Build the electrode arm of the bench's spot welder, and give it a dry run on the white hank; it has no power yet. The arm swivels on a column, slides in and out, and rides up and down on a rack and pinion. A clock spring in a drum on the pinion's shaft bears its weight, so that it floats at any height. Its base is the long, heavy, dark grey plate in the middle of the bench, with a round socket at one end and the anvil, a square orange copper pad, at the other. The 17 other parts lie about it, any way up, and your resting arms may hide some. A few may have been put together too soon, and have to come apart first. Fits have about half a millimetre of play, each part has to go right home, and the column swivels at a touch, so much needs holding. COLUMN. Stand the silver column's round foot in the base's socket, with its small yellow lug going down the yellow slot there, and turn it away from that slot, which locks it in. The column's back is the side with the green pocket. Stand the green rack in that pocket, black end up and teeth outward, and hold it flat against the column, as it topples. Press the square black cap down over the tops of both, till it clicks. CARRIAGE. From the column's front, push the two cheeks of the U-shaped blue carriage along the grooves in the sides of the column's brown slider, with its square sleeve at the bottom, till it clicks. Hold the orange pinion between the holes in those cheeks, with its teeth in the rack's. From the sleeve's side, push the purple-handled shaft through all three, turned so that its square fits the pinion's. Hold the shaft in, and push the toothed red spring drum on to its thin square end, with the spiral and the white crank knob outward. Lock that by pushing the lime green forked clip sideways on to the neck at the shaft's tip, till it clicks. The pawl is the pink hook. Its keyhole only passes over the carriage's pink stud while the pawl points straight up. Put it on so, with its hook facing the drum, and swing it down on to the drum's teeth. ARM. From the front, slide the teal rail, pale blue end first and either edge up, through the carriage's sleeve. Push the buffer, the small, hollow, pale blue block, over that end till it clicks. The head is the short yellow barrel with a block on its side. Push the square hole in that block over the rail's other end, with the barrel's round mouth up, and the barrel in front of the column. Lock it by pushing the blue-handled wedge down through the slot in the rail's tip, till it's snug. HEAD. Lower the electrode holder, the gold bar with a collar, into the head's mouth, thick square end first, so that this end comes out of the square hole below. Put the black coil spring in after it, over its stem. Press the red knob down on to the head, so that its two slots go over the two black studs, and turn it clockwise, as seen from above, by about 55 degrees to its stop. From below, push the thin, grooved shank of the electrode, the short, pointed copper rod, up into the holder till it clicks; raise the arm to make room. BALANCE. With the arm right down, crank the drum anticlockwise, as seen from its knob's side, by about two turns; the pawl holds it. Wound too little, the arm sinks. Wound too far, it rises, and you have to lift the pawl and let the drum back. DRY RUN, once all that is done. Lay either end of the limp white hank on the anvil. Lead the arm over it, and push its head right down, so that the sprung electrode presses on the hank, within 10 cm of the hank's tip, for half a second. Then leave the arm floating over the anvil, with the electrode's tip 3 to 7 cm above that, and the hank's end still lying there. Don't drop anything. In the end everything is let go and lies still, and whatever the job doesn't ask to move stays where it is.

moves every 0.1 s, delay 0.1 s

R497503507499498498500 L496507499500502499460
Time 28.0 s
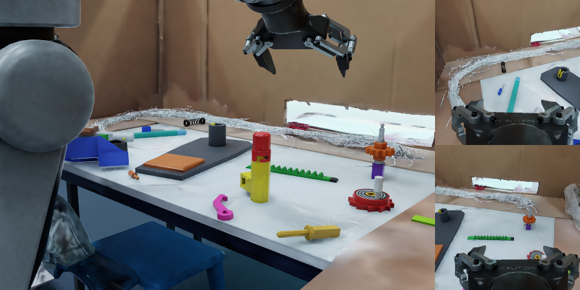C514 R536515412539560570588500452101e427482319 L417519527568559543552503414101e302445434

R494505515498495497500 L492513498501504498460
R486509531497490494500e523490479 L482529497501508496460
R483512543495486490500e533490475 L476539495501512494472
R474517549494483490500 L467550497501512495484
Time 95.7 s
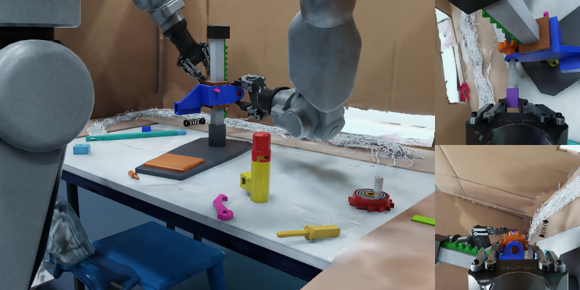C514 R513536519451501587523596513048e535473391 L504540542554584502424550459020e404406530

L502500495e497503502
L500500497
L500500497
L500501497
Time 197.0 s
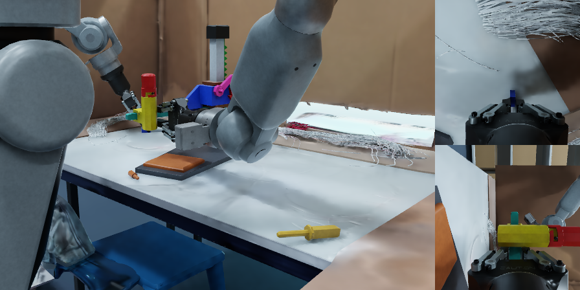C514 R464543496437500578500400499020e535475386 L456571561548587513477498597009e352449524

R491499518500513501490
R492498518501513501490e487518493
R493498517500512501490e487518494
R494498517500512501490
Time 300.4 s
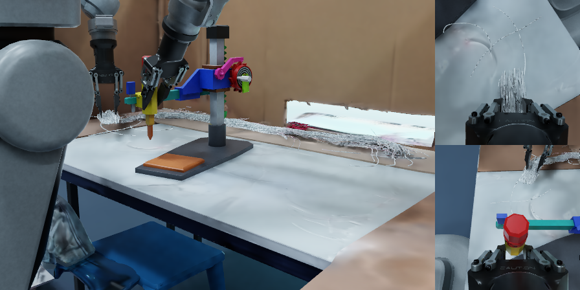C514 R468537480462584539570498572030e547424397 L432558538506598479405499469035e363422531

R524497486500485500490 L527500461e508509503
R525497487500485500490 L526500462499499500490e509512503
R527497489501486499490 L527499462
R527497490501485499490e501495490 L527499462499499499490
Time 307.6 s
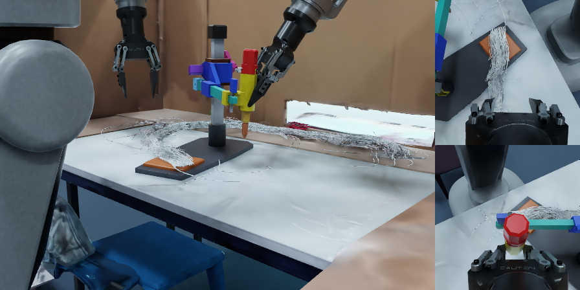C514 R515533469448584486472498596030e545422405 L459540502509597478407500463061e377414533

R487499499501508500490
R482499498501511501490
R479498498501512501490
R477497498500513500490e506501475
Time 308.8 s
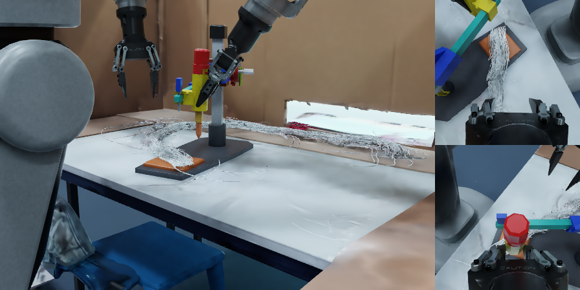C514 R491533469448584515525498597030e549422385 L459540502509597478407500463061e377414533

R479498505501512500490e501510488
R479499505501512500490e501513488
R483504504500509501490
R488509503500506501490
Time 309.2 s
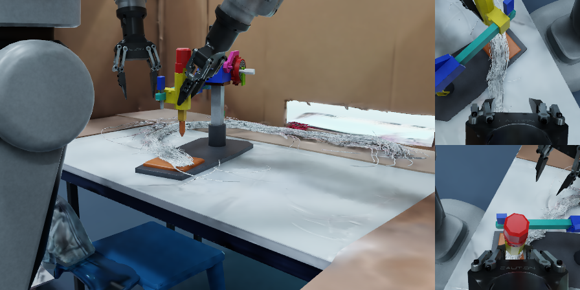C514 R483533471451584524541498591030e549425383 L459540502509597478407500463061e377414533

R494516501500503500490
R498521499
R501524498
R503526497
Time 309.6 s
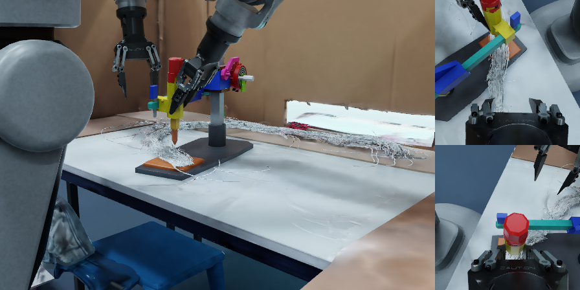C514 R481539472452584526543497590030e549429384 L459540502509597478407500463061e377414533

R503525497e499517502
R503524497e499518501
R503519497
R503516497
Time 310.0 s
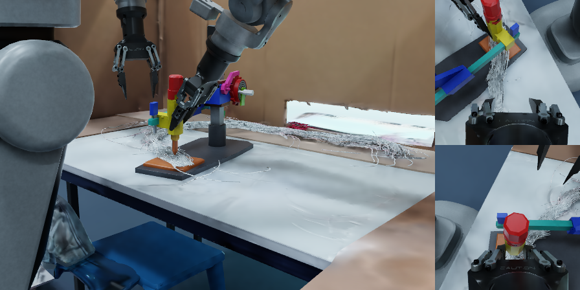C514 R480547472451583526543497590030e549435385 L459540502509597478407500463061e377414533

R504511496
R506510495
R507510495
R507510495
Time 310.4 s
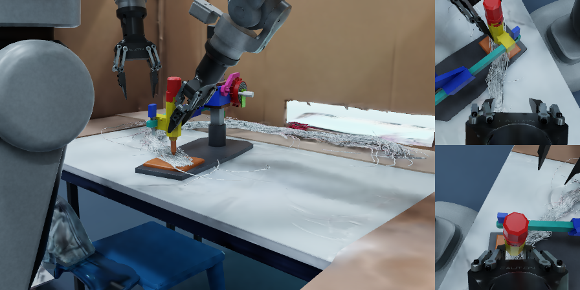C514 R479547473450583526543497590030e549435386 L459540502509597478407500463061e377414533

R507510495
R507510495
R507510495
R507510495
R507510495
R507510495
R507510495
R507510495
R507510495
R507510495
R507510495
R507510495
R507510495
R507510495
R507510495
R506503495
R505496496
R504487497
R502481498500500500490
R500479498
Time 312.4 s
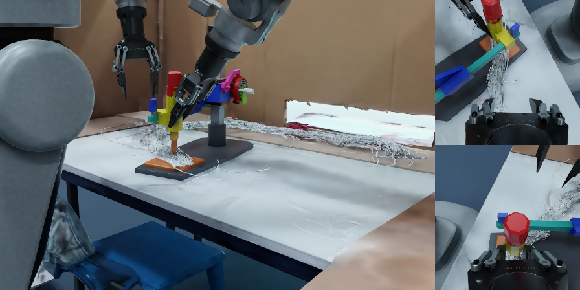C514 R480543473451584526543497590030e549433384 L459540502509597478407500463061e377414533

R499478499
R497478500500499501490e501497489
R497480500e500500489
R497489499
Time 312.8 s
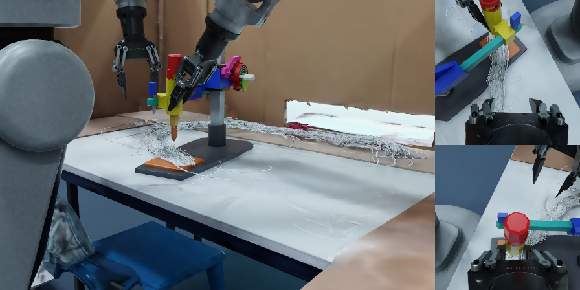C514 R480536473451583526543498590030e549431382 L459540502509597478407500463061e377414533

R498496499
R499499498
R499499498
R499499498
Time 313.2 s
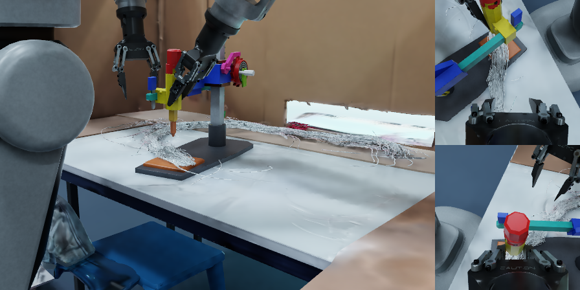C514 R480534473451583526543497590030e549431381 L459540502509597478407500463061e377414533

R499499498
R499500498
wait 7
R499500500500500500514
R499500500500500500512
R500500500500500500510
hold
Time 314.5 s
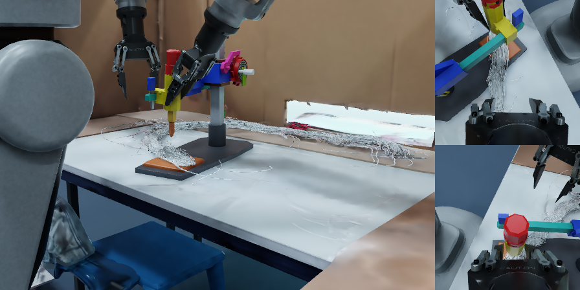C514 R479533473450583526543497590040e549431380 L459540502509597478407500463061e377414533

hold
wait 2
R510491495
R519482490
R524478489
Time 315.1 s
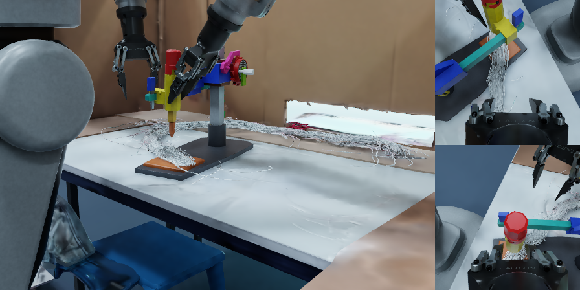C514 R482531472451583526543498590041e549429378 L459540502509597478407500463061e377414533

R522478489
R513487494
R503496498e499502493
R498500498e500505497
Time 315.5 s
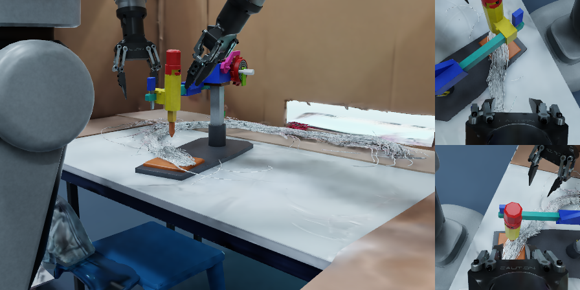C514 R489524469451583526543497590041e549425370 L459540502509597478407500463061e377414533

R499500499
hold
hold
hold
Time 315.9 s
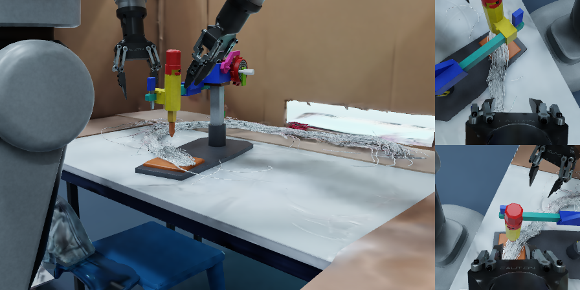C514 R489524469451583526543497590041e549426370 L459540502509597478407500463061e377414533

hold
hold
hold
hold
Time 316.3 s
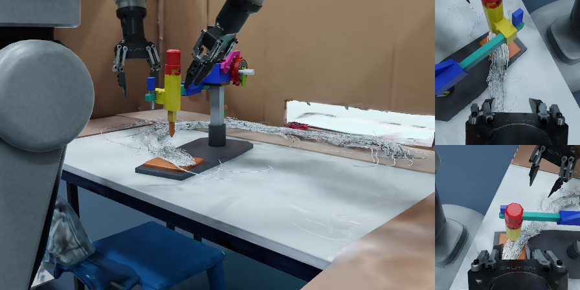C514 R489524468451583526543497590041e549426370 L459540502509597478407500463061e377414533

hold
hold
hold
hold
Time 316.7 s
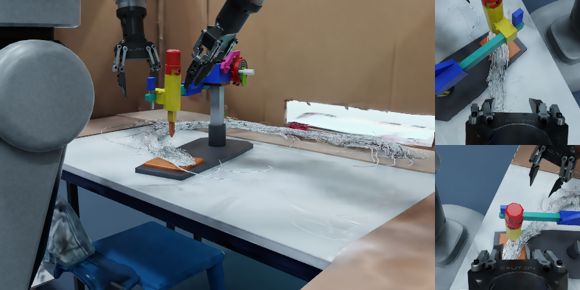C514 R489524468451583526543497590041e549426370 L459540502509597478407500463061e377414533

hold
hold
hold
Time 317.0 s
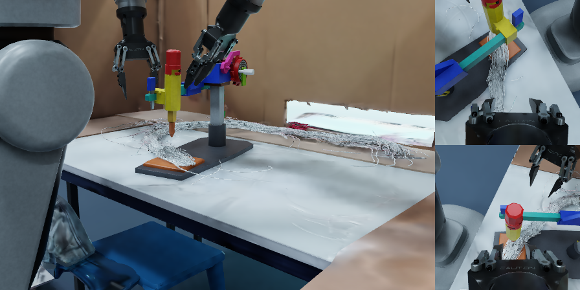C514 R489524468451583526543497590041e549426370 L459540502509597478407500463061e377414533

hold
hold
hold
hold
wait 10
done
